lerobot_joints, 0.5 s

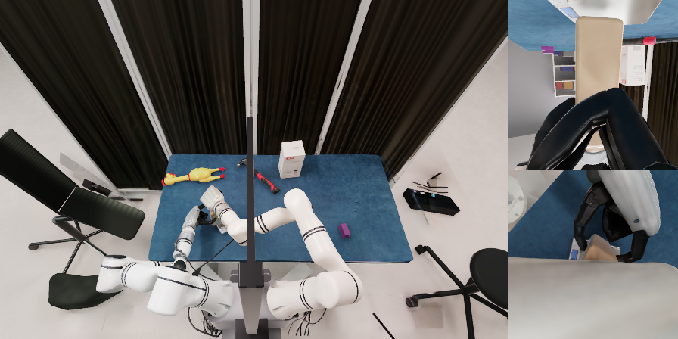R joints 99 -106 33 -88 14 67 -100, 380 170 194, -7 10 -99, 67 74 3, 41, tips -30 94 117, -47 128 135, -39 76 79, -52 77 65, -65 78 52. L joints -18 -89 -14 -110 58 68 2, 376 186 124, 37 -91 -17, 93 37 1, 40, tips 20 92 120, 42 125 141, 35 76 81, 48 79 68, 64 75 59. Camera -161 2 1246, 57 1 -82, 2 -100 1
{"right_j1.pos": 99.4, "right_j2.pos": -105.5, "right_j3.pos": 32.5, "right_j4.pos": -87.9, "right_j5.pos": 14.5, "right_j6.pos": 67.4, "right_j7.pos": -100.2, "right_grip.pos": 39, "right_thumb_x.pos": -29.8, "right_thumb_y.pos": 94.5, "right_thumb_z.pos": 116.8, "right_index_x.pos": -47.4, "right_index_y.pos": 128.3, "right_index_z.pos": 135.1, "right_middle_x.pos": -39.4, "right_middle_y.pos": 76.4, "right_middle_z.pos": 79.0, "right_ring_x.pos": -52.0, "right_ring_y.pos": 77.1, "right_ring_z.pos": 65.2, "right_little_x.pos": -65.0, "right_little_y.pos": 77.9, "right_little_z.pos": 52.0, "left_j1.pos": -18.5, "left_j2.pos": -88.6, "left_j3.pos": -13.6, "left_j4.pos": -110.0, "left_j5.pos": 57.8, "left_j6.pos": 68.2, "left_j7.pos": 2.4, "left_grip.pos": 39, "left_thumb_x.pos": 20.2, "left_thumb_y.pos": 91.6, "left_thumb_z.pos": 120.1, "left_index_x.pos": 42.2, "left_index_y.pos": 124.7, "left_index_z.pos": 140.7, "left_middle_x.pos": 35.5, "left_middle_y.pos": 76.5, "left_middle_z.pos": 81.4, "left_ring_x.pos": 48.3, "left_ring_y.pos": 78.6, "left_ring_z.pos": 67.9, "left_little_x.pos": 64.0, "left_little_y.pos": 75.4, "left_little_z.pos": 58.5}

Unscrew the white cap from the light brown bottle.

{"right_j1.pos": 91.9, "right_j2.pos": -98.6, "right_j3.pos": 28.5, "right_j4.pos": -91.8, "right_j5.pos": 6.7, "right_j6.pos": 50.1, "right_j7.pos": -102.1, "right_grip.pos": 0, "right_thumb_x.pos": -29.8, "right_thumb_y.pos": 94.4, "right_thumb_z.pos": 117.0, "right_index_x.pos": -47.4, "right_index_y.pos": 128.2, "right_index_z.pos": 135.1, "right_middle_x.pos": -39.4, "right_middle_y.pos": 76.4, "right_middle_z.pos": 79.0, "right_ring_x.pos": -52.0, "right_ring_y.pos": 77.1, "right_ring_z.pos": 65.2, "right_little_x.pos": -65.0, "right_little_y.pos": 77.9, "right_little_z.pos": 52.0, "left_j1.pos": -27.4, "left_j2.pos": -75.8, "left_j3.pos": -10.7, "left_j4.pos": -91.9, "left_j5.pos": 84.8, "left_j6.pos": 48.3, "left_j7.pos": -35.1, "left_grip.pos": 0, "left_thumb_x.pos": 20.3, "left_thumb_y.pos": 91.5, "left_thumb_z.pos": 120.2, "left_index_x.pos": 42.2, "left_index_y.pos": 124.6, "left_index_z.pos": 140.7, "left_middle_x.pos": 35.5, "left_middle_y.pos": 76.5, "left_middle_z.pos": 81.4, "left_ring_x.pos": 48.3, "left_ring_y.pos": 78.6, "left_ring_z.pos": 67.9, "left_little_x.pos": 64.0, "left_little_y.pos": 75.5, "left_little_z.pos": 58.5}
